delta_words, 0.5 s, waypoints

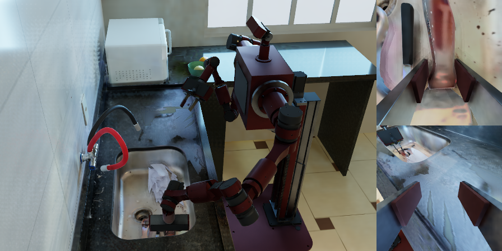R -9 1094 1775, -52 62 -59, -75 0 66, 52. L -78 1325 1133, -2 93 37, 100 0 3, 35. Camera 1351, 0 56 83, 100 0 0

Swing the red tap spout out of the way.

R left 1 up 1 near 2 tipaway 0 close 1 L down 4 away 1 tipaway 0 open 11
